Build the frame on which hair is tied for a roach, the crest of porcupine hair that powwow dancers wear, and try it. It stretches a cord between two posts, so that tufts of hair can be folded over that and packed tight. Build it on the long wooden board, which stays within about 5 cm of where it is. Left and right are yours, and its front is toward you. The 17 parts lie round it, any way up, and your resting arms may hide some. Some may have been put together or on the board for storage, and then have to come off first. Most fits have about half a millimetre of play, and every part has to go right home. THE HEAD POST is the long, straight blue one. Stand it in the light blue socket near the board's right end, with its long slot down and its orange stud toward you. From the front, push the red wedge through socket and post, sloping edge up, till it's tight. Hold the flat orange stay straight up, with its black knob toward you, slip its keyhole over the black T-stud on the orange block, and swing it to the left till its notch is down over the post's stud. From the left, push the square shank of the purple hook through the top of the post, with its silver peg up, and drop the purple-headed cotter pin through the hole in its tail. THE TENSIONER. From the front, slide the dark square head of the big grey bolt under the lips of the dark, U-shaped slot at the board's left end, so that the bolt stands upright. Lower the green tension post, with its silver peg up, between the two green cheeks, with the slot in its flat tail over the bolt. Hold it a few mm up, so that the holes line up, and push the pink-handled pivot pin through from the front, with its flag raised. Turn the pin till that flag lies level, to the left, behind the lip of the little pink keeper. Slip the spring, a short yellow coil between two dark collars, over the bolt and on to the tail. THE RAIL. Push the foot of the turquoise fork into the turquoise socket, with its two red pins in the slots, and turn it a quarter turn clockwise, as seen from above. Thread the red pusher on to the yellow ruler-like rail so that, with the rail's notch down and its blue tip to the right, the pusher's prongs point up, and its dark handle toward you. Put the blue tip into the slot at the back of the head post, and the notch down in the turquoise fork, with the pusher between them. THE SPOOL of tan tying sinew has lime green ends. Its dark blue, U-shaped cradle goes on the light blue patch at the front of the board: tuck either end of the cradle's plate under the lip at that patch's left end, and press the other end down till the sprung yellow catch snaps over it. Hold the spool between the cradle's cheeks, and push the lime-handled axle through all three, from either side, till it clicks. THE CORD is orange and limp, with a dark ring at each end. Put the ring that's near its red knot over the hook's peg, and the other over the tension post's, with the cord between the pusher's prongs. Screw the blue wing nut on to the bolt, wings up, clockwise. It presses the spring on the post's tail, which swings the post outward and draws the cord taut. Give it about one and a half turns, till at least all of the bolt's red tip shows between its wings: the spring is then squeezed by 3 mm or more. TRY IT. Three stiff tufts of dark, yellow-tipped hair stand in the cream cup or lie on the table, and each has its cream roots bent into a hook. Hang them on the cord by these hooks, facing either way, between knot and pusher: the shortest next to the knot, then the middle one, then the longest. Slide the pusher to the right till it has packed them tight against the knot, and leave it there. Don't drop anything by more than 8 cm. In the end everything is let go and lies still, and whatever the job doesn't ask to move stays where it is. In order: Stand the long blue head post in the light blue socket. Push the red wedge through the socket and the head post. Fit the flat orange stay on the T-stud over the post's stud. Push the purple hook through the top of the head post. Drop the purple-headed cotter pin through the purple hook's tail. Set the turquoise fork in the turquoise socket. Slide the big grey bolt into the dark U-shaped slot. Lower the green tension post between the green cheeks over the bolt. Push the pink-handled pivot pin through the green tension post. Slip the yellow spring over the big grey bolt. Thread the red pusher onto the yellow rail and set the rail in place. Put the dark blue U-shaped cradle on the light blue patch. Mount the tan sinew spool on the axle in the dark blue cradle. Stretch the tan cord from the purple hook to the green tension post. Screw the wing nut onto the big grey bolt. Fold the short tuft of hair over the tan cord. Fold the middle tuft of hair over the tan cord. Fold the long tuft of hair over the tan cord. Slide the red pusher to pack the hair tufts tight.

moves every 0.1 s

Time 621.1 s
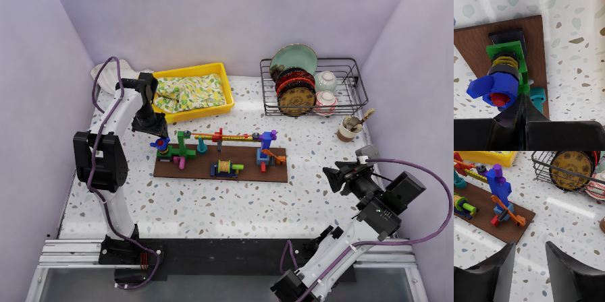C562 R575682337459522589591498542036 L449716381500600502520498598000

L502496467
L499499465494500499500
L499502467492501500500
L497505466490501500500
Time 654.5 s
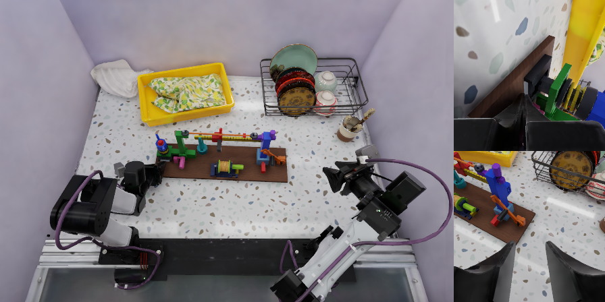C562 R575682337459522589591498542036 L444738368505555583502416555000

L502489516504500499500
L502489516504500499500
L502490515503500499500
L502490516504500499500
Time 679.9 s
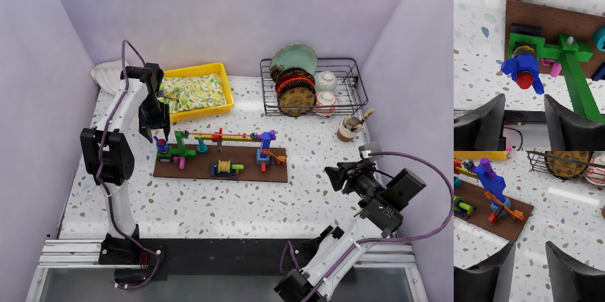C562 R579685339464529589593507535036 L445709375501600498599500513047

R531511516481519506500
R532509517482520505500
R533508518483521504500
R533507519484522503500
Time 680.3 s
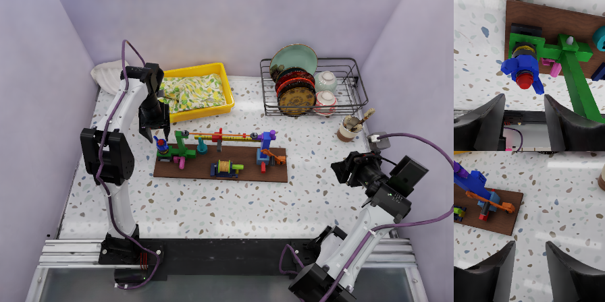C562 R586690343475545586596521517036 L445709375501600498599500513047

R533507520485523503500
R534506521486524502500
R535505522488526501500
R535504523489526500500
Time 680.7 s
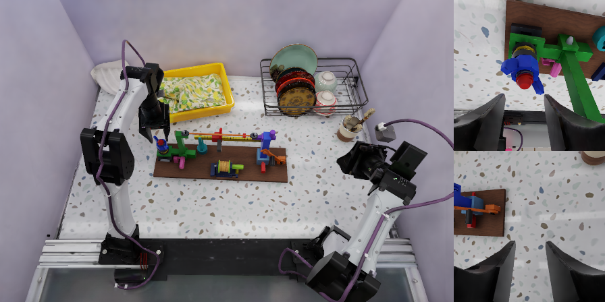C562 R593695348487559580596528494036 L445710375501600498599500513047

R535503525491527499500
R535500527492528498500
R535500529494529497500
R535500530495529497500
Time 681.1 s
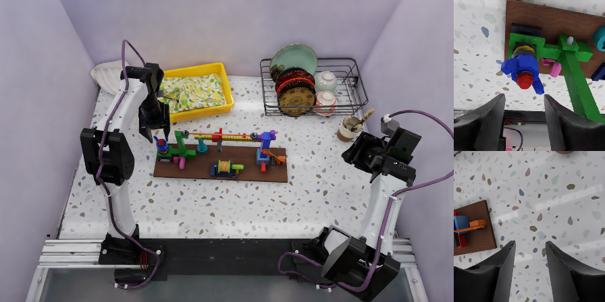C562 R599698353501568573592528473036 L445710375501600498599500513047

R534499530497530496500
R534497532498531495500
R532496533500531494500
R532496535502532493500
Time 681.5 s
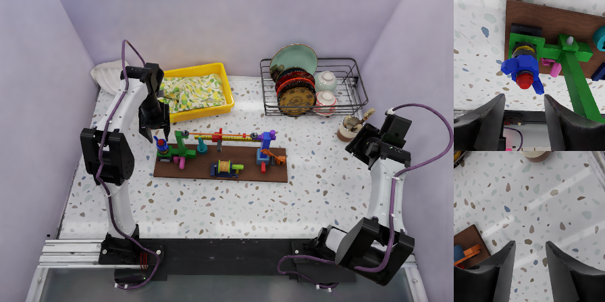C562 R606703361519575563581524447036 L445710375501600498599500513047

R531496535504532492500
R530495536505532491500
R529493536508532490500
R527491537509532489500
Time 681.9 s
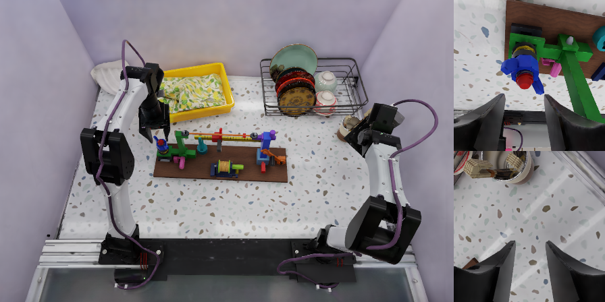C562 R611707369537576554567519428036 L445710375501600498599500513047

R525490536511532488500
R523489536512531488500
R520487528512524489500
R517487524512522490500
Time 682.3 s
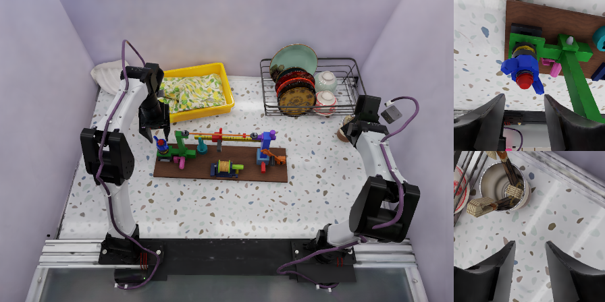C562 R614709377552572547552517416036 L445710375501600498599500513047

R515486521512519490500
R512486522511517490500
R510487520510514491500
R508488516508511492500
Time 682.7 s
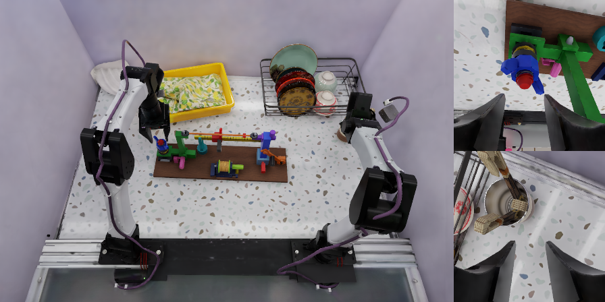C562 R616710382561566543542519411036 L445710375501600498599500513047

R506487514507509493500
R504488513506507494500
R503490514505506494500
R503492513505505494500
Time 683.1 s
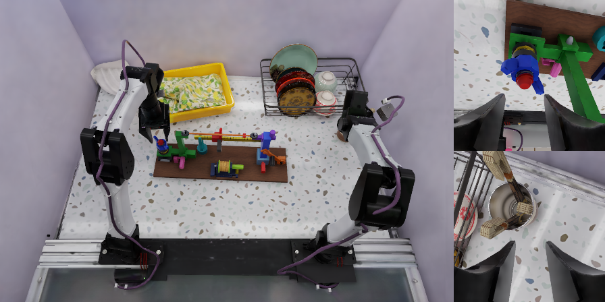C562 R615710384564565542539520410036 L445710375501600498599500513047

R503491511505504494500
R504489508505504495500
R505487507505504495500
R506488506504504495500
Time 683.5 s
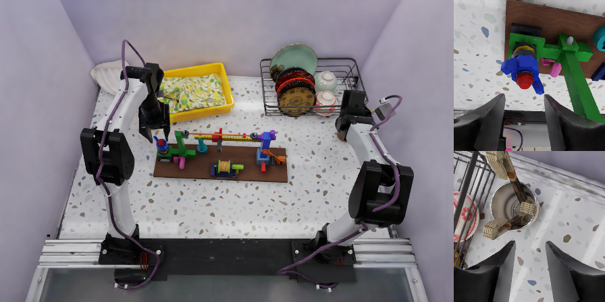C562 R615711385564564542539520410036 L445710375501600498599500513047

R505488506504504495500
R505488506504504495500
R504489505504503496500
R504493503503502497500
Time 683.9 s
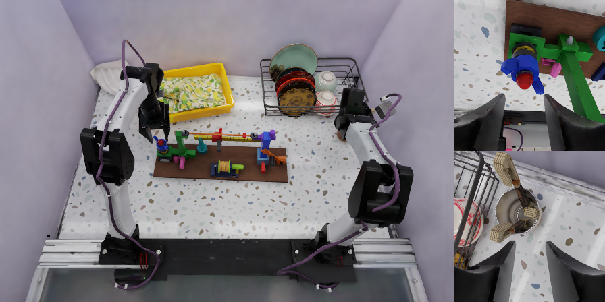C562 R616708386567561542537521410036 L445710375501600498599500513047

R503497501
R501499500
hold
hold
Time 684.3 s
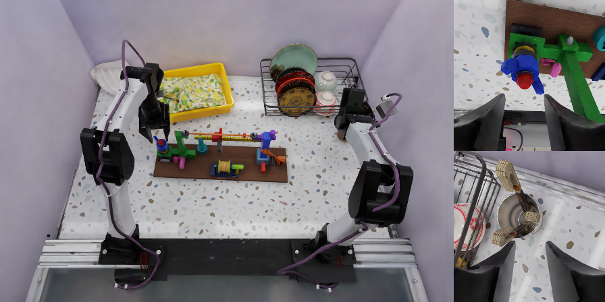C562 R617707386569559542536522409036 L445710375501600498599500513047

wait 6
R506504504502501501495
R512506509504503501495
R512506509504502501500
R514511508503503501500
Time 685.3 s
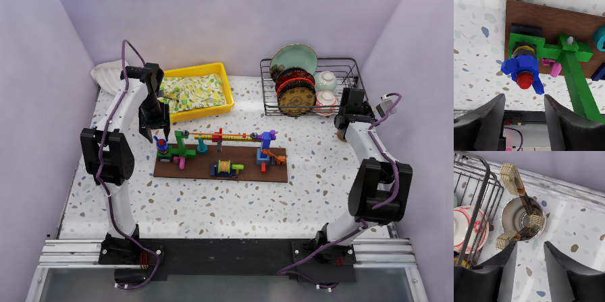C562 R618708389569558543536524410031 L445710375501600498599500513047

R516511506502503501500
R514510504502502501500
R513512504
R512511503
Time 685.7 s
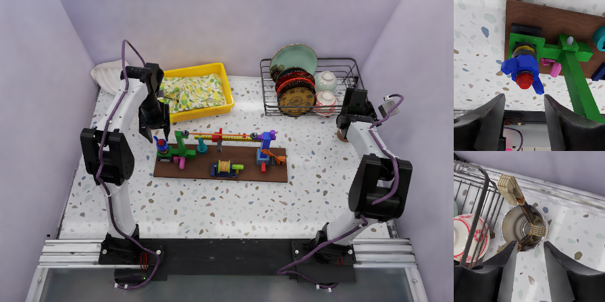C562 R621709390570557543534527410031 L445710375501600498599500513047

R512513503
R510513501
R510513500497500501500
R509514499496500501500
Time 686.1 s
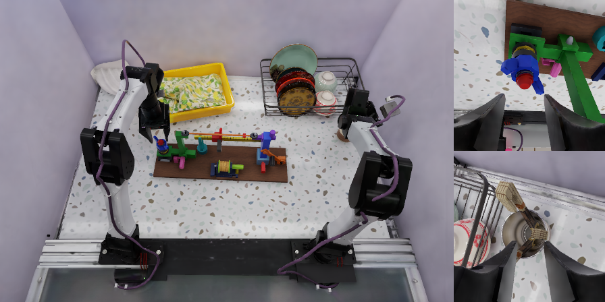C562 R622711391570557543533528410031 L445709375501600498599500513047

R510514499496500501500
R510512499497500501500
R509507499
R507503500
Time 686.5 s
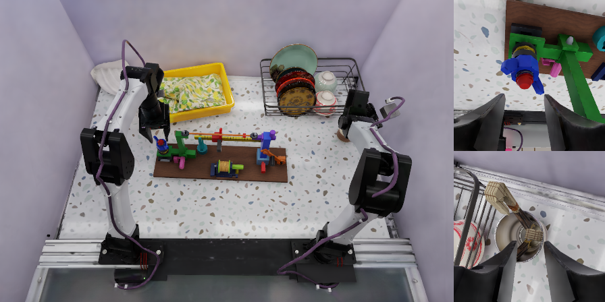C562 R624714391570558541532526409031 L445709375501600498599500513047

R506503500
R505503499
R505503499
R505503499
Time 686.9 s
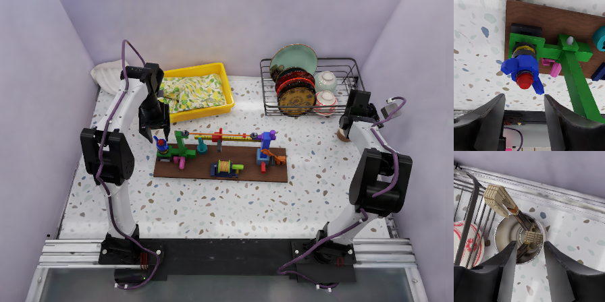C562 R625714391570558541532526409031 L445709375501600498599500513047

R503503500
R501502500
hold
hold
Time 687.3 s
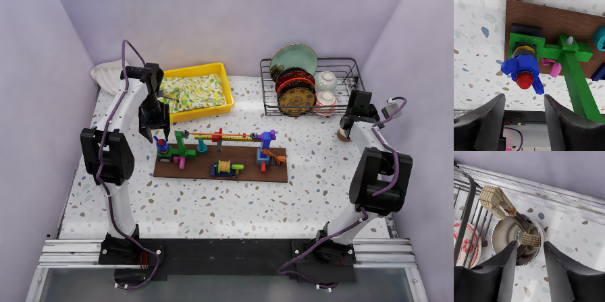C562 R625715391570559541533525409031 L445709375501600498599500513047

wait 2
R502499502500498500500
R503498503500496500500
R506498503500496500495
R507498502500497500495
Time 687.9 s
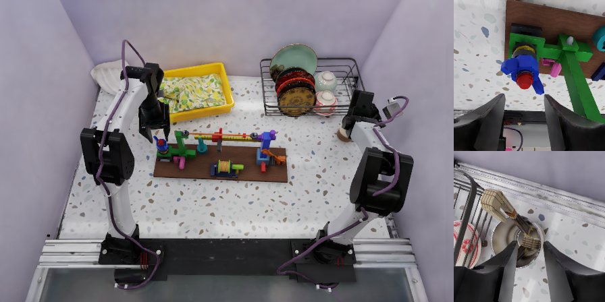C562 R626715391568559542535525409029 L445709375501600498599500513047

R505498502
R502498502
R500498502
R500498502
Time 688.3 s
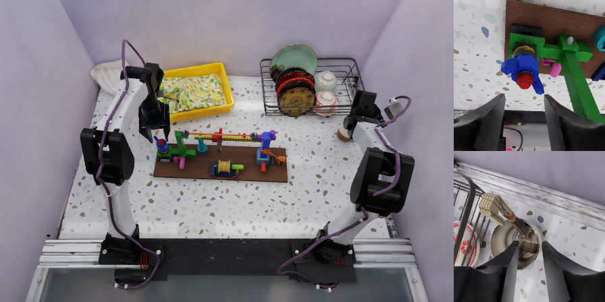C562 R627715391568560543536524410027 L445709375501600498599500513047

R501498502
R501498502
R501498502
R501498502
R501498501
R501498501
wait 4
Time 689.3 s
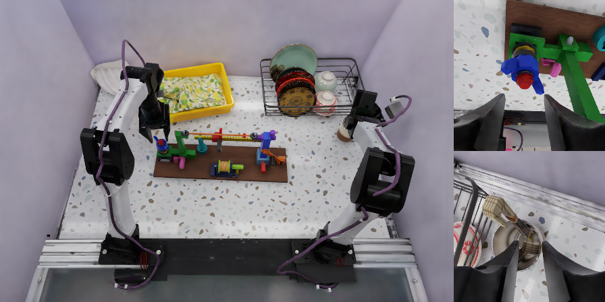C562 R627714392568559543536525410027 L445709375501600498599500513047

hold
R500501500500500500479
R500501500500500500479
R500501500500500500486
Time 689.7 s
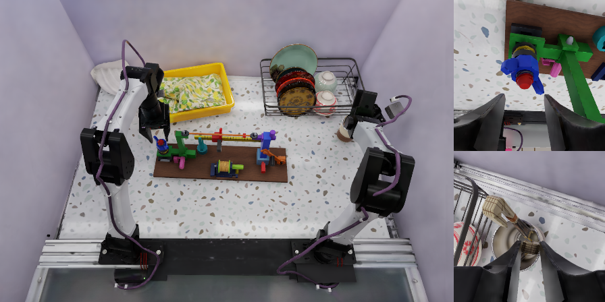C562 R627714392568559544536525410021 L445709375501600498599500513047

R500501500500500500486
R499501500500500500486
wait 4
R500495496498500500490
R500489492496500501490
R500478492495500501490
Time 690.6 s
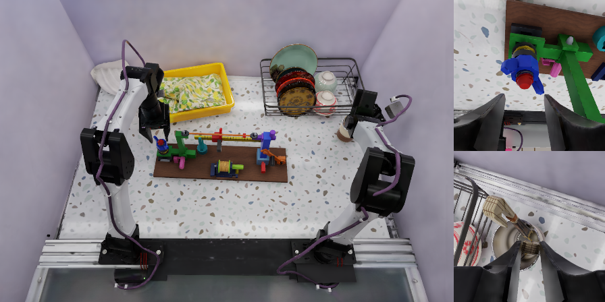C562 R627714392568559543536524410021 L445709375501600498599500513047

R500468493495500501490
R502457492496499500490
R504451489497499500490
R501450480496495497490
